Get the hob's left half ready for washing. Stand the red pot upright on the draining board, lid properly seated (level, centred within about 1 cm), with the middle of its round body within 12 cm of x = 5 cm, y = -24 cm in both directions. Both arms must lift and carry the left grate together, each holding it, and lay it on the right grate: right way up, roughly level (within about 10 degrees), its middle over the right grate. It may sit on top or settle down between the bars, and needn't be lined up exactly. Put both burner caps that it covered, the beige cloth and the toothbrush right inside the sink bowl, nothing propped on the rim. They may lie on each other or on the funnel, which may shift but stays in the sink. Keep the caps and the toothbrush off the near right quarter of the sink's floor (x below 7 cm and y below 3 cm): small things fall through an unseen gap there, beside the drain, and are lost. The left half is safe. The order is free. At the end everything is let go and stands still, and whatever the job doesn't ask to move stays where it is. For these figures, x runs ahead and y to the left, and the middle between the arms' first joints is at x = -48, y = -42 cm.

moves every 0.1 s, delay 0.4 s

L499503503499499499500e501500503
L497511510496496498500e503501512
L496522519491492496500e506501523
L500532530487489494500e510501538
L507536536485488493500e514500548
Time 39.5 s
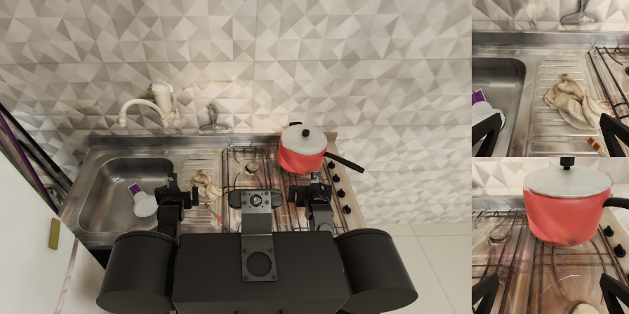C546 R562702412497535593600502502099e575713295 L449704411500539592600498501099e439713295

L511539537483487493500e516497553
L514539536481486493500e517493557
L518535534481486494500e518488560
L521527531482486496500e518484559
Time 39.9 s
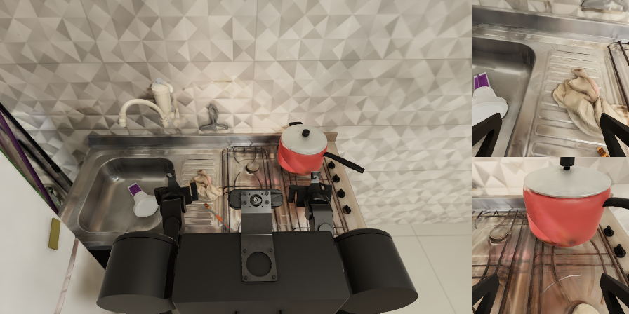C546 R562702412497535593600502502099e575713295 L445710416491548587599494514099e441713301

L523520526482486497500e518481557
L523513522485487498500e517478552
L520507518488489499500e515478545
L516503512490491500500e512480536
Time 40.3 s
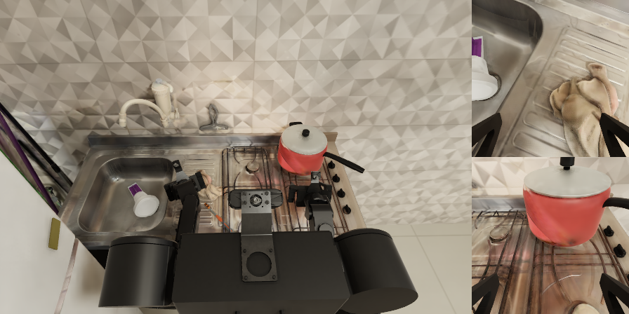C546 R562702412497535593600502502099e575713295 L447724429479569569592490538099e446711322

L512501509492493500500e510484527
L509500506495496500500e507489517
L506501504e504495508
L503502501
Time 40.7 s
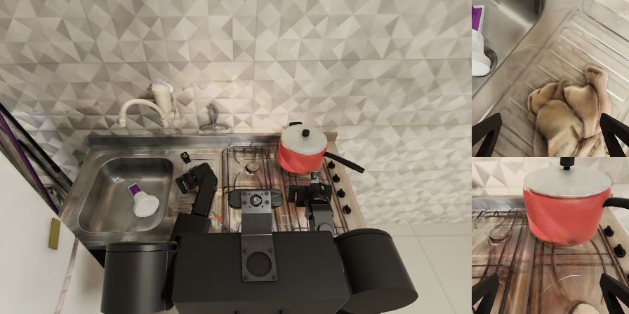C546 R562702412497535593600502502099e575713295 L455728437469583547580496560099e453703344

L502502501
L503501501
L503501501
L502499501
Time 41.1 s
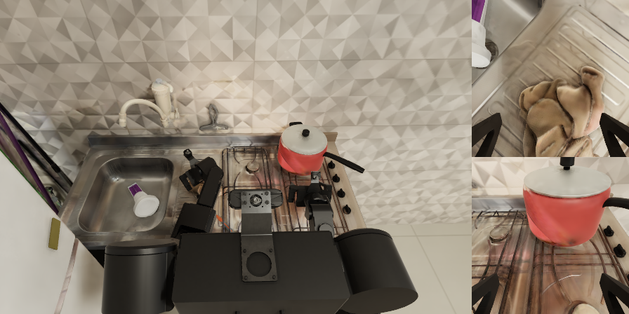C546 R562702412497535593600502502099e575713295 L457728439467585540576499565099e455699350

L501498502
L501498502
hold
hold
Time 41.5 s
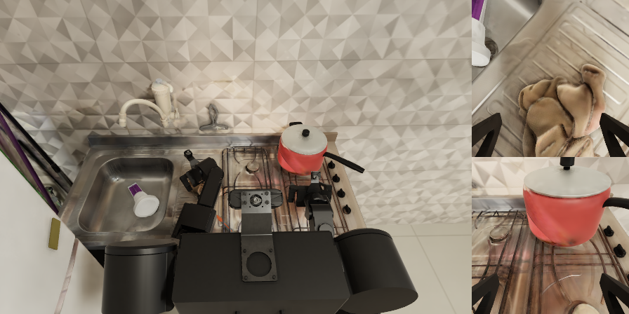C546 R562702412497535593600502502099e575713295 L457729439467586540576500564099e455699350

hold
hold
hold
L500502497500500497500
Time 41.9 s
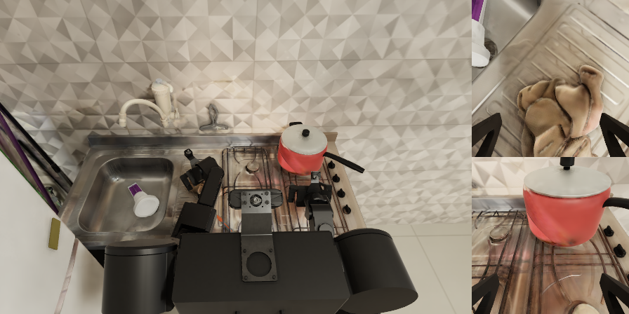C546 R562702412497535593600502502099e575713295 L457728439467586540576500564099e455698350

L501504495499499494500
L500507490499497489500
L499507487499496486500
L496514487499496489500e490507489
L495520490499497494500e489505491
L490518493499499499500
L491518494499499498500
L492516492
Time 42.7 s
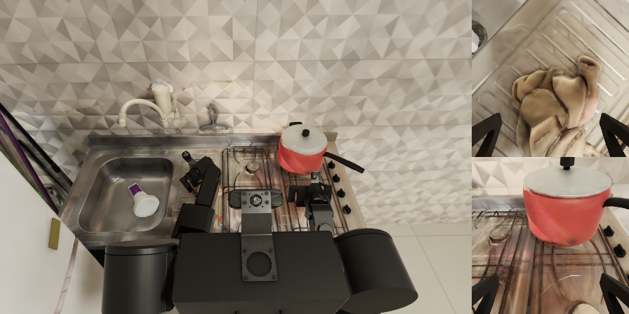C546 R562702412497535593600502502099e575713295 L460730437480590538574489566099e455699349

L492517491497498500500
L493516493e491502497
L494517493e491501497
L490513496
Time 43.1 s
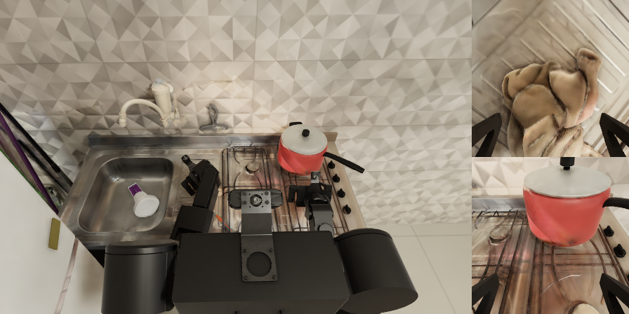C546 R562702412497535593600502502099e575713295 L461733437484590539573484566099e454700348

L491513496
L493513495
L494511495
L495512494
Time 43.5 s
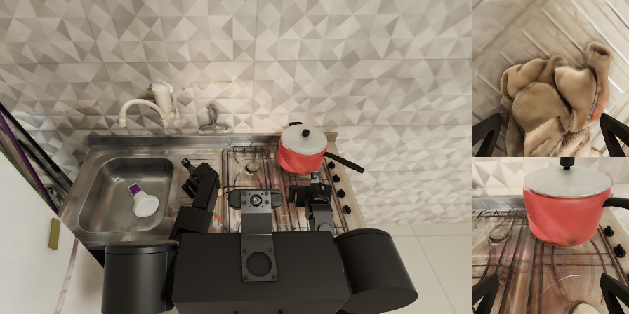C546 R562702412497535593600502502099e575713295 L461737436484591538572484567099e453700348

L495512494
L495512494
L494512493
L494512493
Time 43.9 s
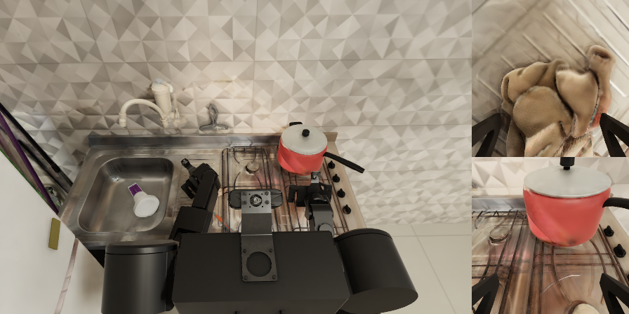C546 R562702412497535593600502502099e575713295 L460738437483591539572485567099e453700348

L495512494
L495512494
L498512497497500499460
L501512500497500499460
L500500500500500500500
L500500500500500500520
L499501501502501500528
L499503498500500499515
L499502497
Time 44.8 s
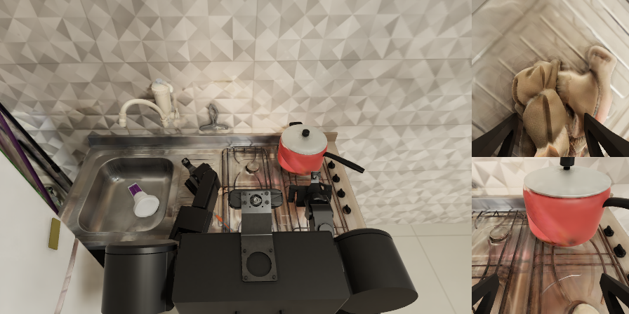C546 R562702412497535593600502502099e575713295 L460738438483590539573485567061e453700348

L499502497
L499502498
L499502498
L499502497
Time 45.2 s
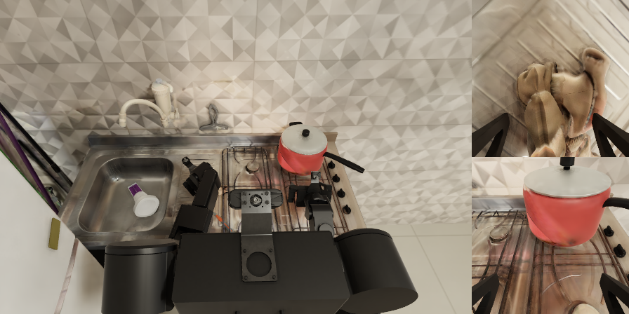C546 R562702412497535593600502502099e575713295 L460737439482590540573485566084e453699349

L500502497
L499502498
L499501498
hold
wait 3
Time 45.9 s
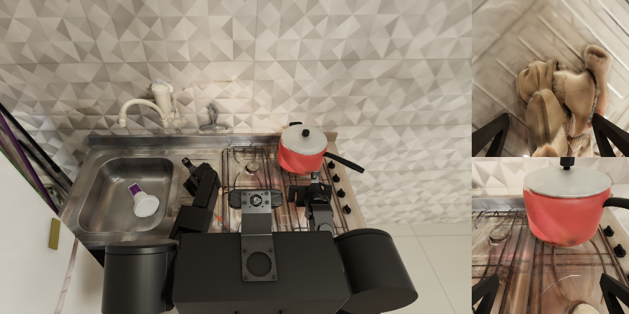C546 R562702412497535593600502502099e575713295 L460738438483590539573485566084e453700349

hold
L500501500500500500460
L500500500500500500460
L499500500500500500460
L499500501500500500460
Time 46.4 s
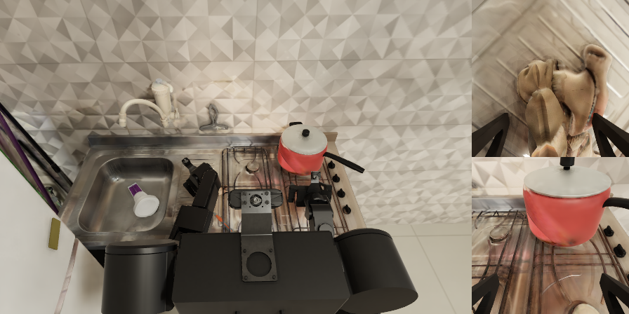C546 R562702412497535593600502502099e575713295 L461738438483590540573485566084e453700348

L500501500500500500466
L500502500500500500480
L500502499499500500481
L500502499499500500481
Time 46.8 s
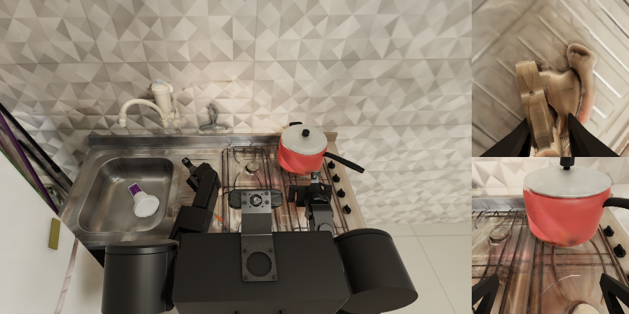C546 R562702412497535593600502502099e575713295 L461737438483590540573484566027e453700348

L499501500500500500481
hold
hold
hold
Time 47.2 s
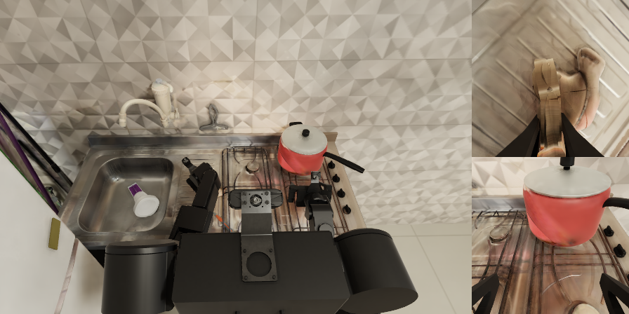C546 R562702412497535593600502502099e575713295 L461737438483590540573484566019e453700348

hold
L500492500
L500484500
L499471503504500505490
L496459508509501510490
L497458510511502511490
L497463509511502511490e487494507
L497467508510502511490e486494507
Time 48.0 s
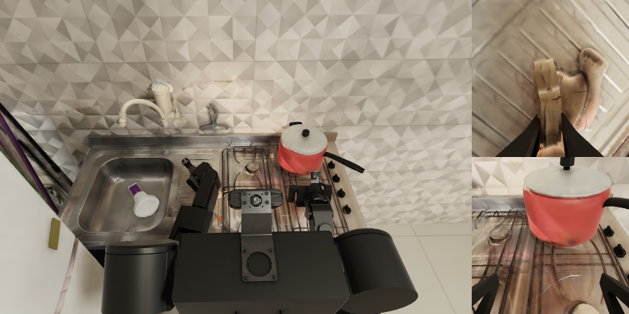C546 R562702412497535593600502502099e575713295 L461737437485592537572485567019e453700348

L495466509511503513490
L497465509511502512490
L499465508511502511490
L499470507509502509490
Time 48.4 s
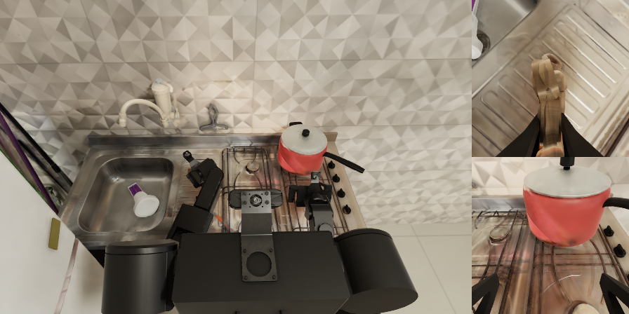C546 R562702412497535593600502502099e575713295 L460726437472585545574489566019e451699349

L498474506508502507490
L499481505506501504490
L500485505504501502490
L501488504503501502490
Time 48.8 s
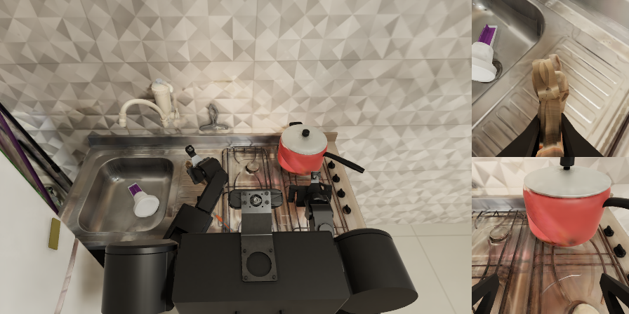C546 R562702412497535593600502502099e575713295 L458716439459573554577495564019e448698350

L500488504503501502490
L501489505503501501490
L500489505503501501490
L500490504
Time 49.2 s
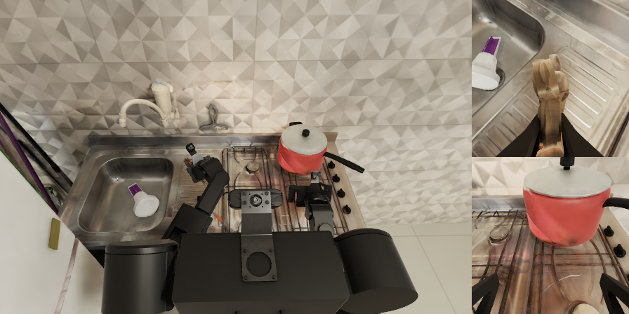C546 R562702412497535593600502502099e575713295 L457714439457570557577496563019e447698350

L500491504
L500493503
L501497501
L500499500
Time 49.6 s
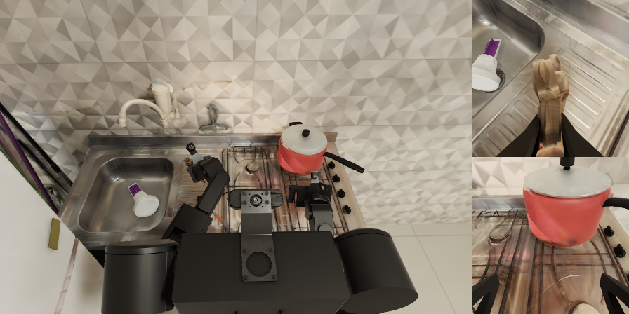C546 R562702412497535593600502502099e575713295 L457713439456569558578496563019e447698350

hold
hold
R504494502499498500471 L492501502
R507489505498495499471 L485503504
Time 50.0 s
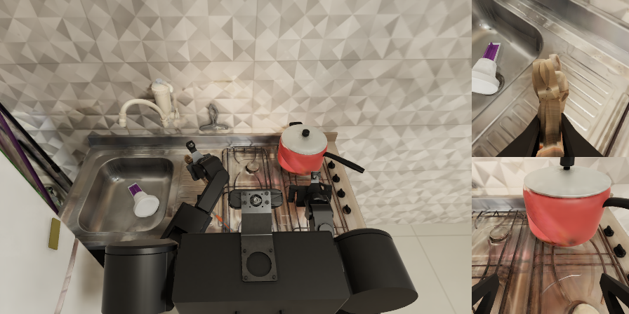C546 R562702412497535593600502502099e575713295 L457711440456568559578496562019e447697351

R517476510498493497483 L473505506500501500490
R526467514498492496500 L464506508
R524467513500493496500 L465505505499499500490
R522473512500493497500 L466507505499500500490
R521479511497491497500 L467508507
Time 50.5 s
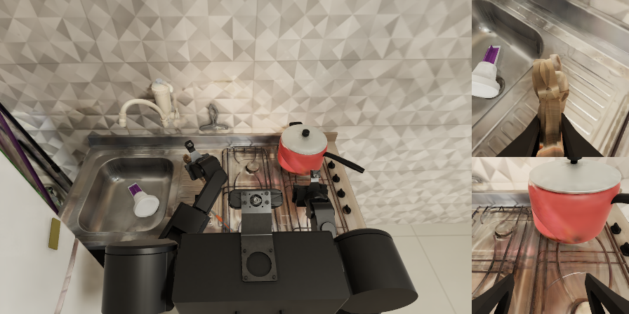C546 R561702412493539592600504506069e576713296 L456711441456567560579496561019e445697351

R527479513497491496500 L461509506498499500490
R529483516497492496500 L459511506498500500490
R528491515496492496500 L459512507498500501490
R527494514496491497500 L458511507
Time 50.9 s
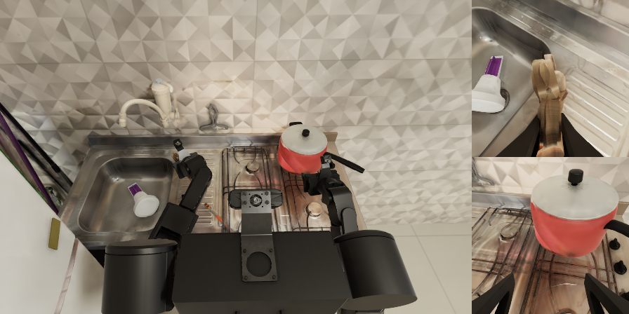C546 R568691417479544587598502522068e592708307 L443712445459566562581496558019e437696349

R530498514496492496500 L459513507497499500490
R530501515496492496500 L460514508497500499490
R527503515496491497500 L459516506497499500490
R527505515495491497500 L462524504496498499490
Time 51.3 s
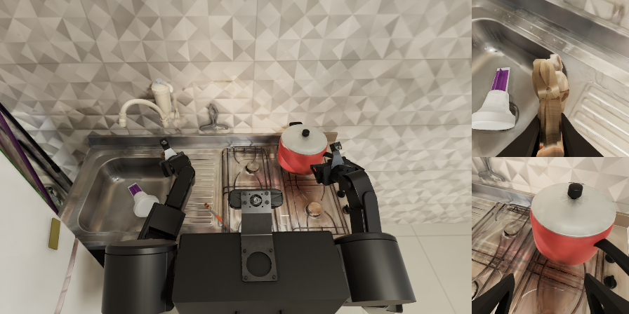C546 R574685421469548582593500536068e604700314 L431714448460566564583497556019e430695348

R526506515494491497500 L468531504494499497490
R526506515495492497500 L471534503493499497490
R526505515495492498500 L476539500493498497490
R526506514495491498500 L481544498492497496490
